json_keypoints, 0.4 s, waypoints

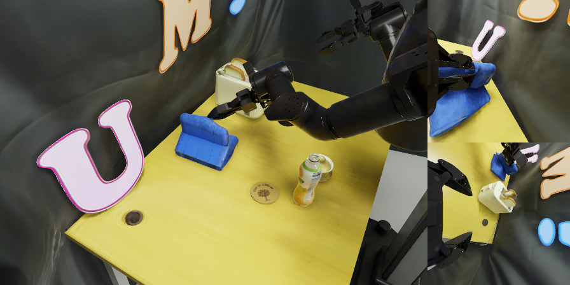R 382 -439 248, 76 31 -57, 37 -93 0, 92. L 588 75 152, 74 52 -44, -1 -64 -77, 9. Camera 107 887 874, 37 -64 -67, -87 -50 0
{"right": {"points": [290.2, -475.5, 316.3, 360.8, -386.4, 248.4, 402.6, -490.7, 247.9]}, "left": {"points": [499.3, 13.0, 204.5, 587.4, 65.6, 140.6, 587.6, 84.2, 162.7]}}

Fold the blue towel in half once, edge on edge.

{"left": {"points": [501.4, -0.9, 198.4, 590.7, 49.6, 135.3, 590.7, 63.5, 149.6]}}
